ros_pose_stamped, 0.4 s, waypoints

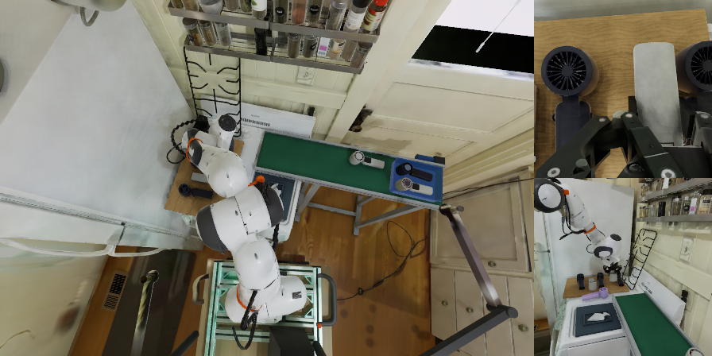R 622 329 103, 13 45 -88, 96 -26 1, 39. Camera 132 -7 1152, 31 3 -95, 6 -100 -1
pose: {position: {x: 0.6223, y: 0.3291, z: 0.1031}, orientation: {x: -0.771, y: -0.589, z: -0.196, w: 0.146}}
gripper: {position: 0.0395}

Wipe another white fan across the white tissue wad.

pose: {position: {x: 0.5631, y: 0.2773, z: 0.1515}, orientation: {x: -0.745, y: -0.616, z: -0.195, w: 0.164}}
gripper: {position: 0.0001}
